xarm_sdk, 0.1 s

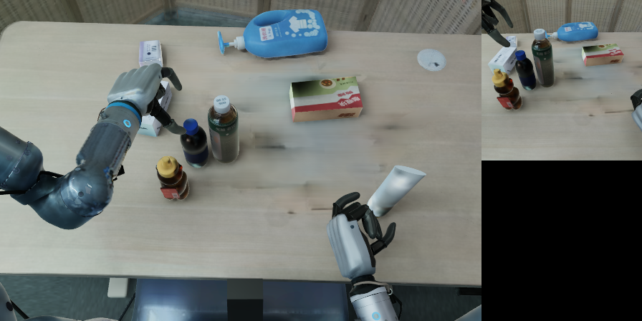R 262 -225 142, 59 -53 -61, 67 74 1, 70, tips -46 79 124, -60 139 133, -60 81 85, -71 68 75, -75 71 47. L 419 139 218, 13 -60 -79, 98 19 2, 83, tips -9 73 134, 1 147 139, 8 93 80, 28 73 79, 49 83 86. Camera 11 7 834, 45 2 -89, 4 -100 0
right.set_servo_cartesian([261.8, -225.3, 141.6, 179.3, 52.4, 137.0])
right.set_gripper_position(584)
right.move_thumb(-46.0, 79.4, 123.9)
right.move_index(-59.7, 139.0, 132.7)
right.move_middle(-59.8, 81.1, 84.8)
right.move_ring(-70.6, 68.3, 75.4)
right.move_little(-74.7, 71.2, 46.7)
left.set_servo_cartesian([419.3, 138.9, 217.7, 178.5, 37.7, 100.2])
left.set_gripper_position(715)
left.move_thumb(-9.3, 73.2, 133.6)
left.move_index(1.2, 146.8, 139.0)
left.move_middle(7.7, 93.0, 79.6)
left.move_ring(27.7, 73.0, 79.1)
left.move_little(49.5, 83.2, 85.6)

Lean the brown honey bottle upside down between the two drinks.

right.set_servo_cartesian([262.0, -225.4, 141.8, 179.3, 52.4, 137.0])
right.set_gripper_position(644)
right.move_thumb(-45.8, 80.1, 123.4)
right.move_index(-59.7, 138.3, 132.7)
left.set_servo_cartesian([398.7, 160.2, 202.9, 177.9, 45.5, 101.8])
left.set_gripper_position(848)
left.move_thumb(-9.0, 69.1, 135.4)
left.move_index(0.3, 151.2, 138.2)
